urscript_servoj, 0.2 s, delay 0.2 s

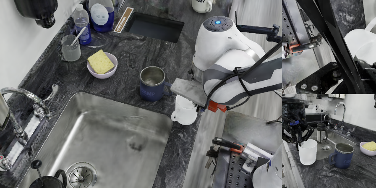R joints -25 -30 6 -168 4 137 81, 299 -111 104, 0 0 -100, 96 -27 0, 6. Camera 287 509 942, 19 -58 -79, -95 -31 0
servoj([-0.4446, -0.5313, 0.1029, -2.9291, 0.0654, 2.3876, 1.4121])
rq_move(239)

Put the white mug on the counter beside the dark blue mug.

servoj([-0.6407, -0.3588, 0.0902, -2.8128, 0.0347, 2.4464, 1.6608])
rq_move(255)
